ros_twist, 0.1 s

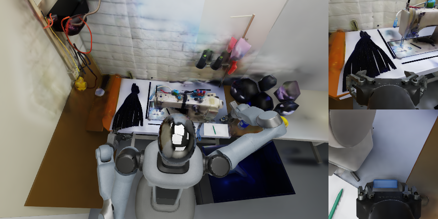R 511 -450 11, 26 14 -96, 50 -87 0, 67. L 299 323 140, 77 -22 -59, -28 -96 -1, 103. Camera -196 44 1329, 50 1 -87, 6 -100 2

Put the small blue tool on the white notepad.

right_twist: {linear: {x: -0.007, y: -0.001, z: 0.032}, angular: {x: -0.01, y: 0.06, z: 0.01}}
right_gripper: {position: 0.056}
left_twist: {linear: {x: 0.000, y: 0.000, z: 0.000}, angular: {x: 0.00, y: 0.00, z: 0.00}}
left_gripper: {position: 0.103}
